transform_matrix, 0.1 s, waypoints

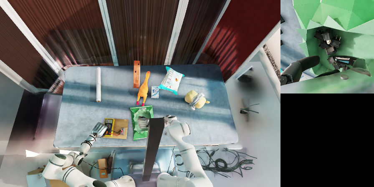R 435 -33 44, 38 -29 -88, -9 93 -34, 27, tips 4 96 114, -8 121 142, -16 79 91, -33 80 78, -49 78 65. L 376 281 40, -2 -28 -96, 92 -39 9, 0, tips -14 100 106, 5 105 142, 11 79 90, 26 80 78, 42 87 67. Camera 51 23 1303, 45 -2 -89, -5 -100 -1
right matrix: -0.921 -0.092 0.377 0.435 -0.211 0.934 -0.287 -0.033 -0.326 -0.344 -0.880 0.044; gripper: 0.027; thumb: 0.004 0.096 0.114; index: -0.008 0.121 0.142; middle: -0.016 0.079 0.091; ring: -0.033 0.080 0.078; little: -0.049 0.078 0.065
left matrix: 0.397 0.917 -0.023 0.376 0.880 -0.388 -0.276 0.281 -0.262 0.089 -0.961 0.040; gripper: 0.000; thumb: -0.014 0.100 0.106; index: 0.005 0.105 0.142; middle: 0.011 0.079 0.090; ring: 0.026 0.080 0.078; little: 0.042 0.087 0.067

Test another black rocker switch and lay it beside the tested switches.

right matrix: -0.927 -0.089 0.364 0.433 -0.201 0.938 -0.283 -0.033 -0.316 -0.335 -0.888 0.020; thumb: 0.004 0.096 0.113; index: -0.008 0.120 0.142
left matrix: 0.397 0.918 -0.026 0.376 0.880 -0.388 -0.274 0.281 -0.261 0.086 -0.961 0.040; thumb: -0.013 0.100 0.107; index: 0.005 0.103 0.142
